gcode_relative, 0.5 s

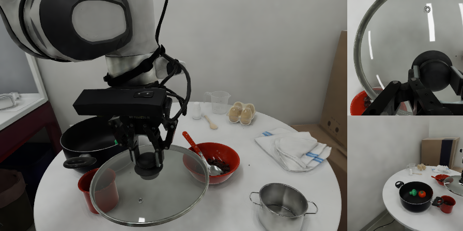R 432 -121 178, -2 -2 -100, -29 96 -1, 44. Camera 148 -364 453, 77 47 -44, 49 -87 -7

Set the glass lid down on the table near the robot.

G91 G1 X-15.0 Y-33.8 Z-46.7 A0.3 B0.1 C0.0 S4.8
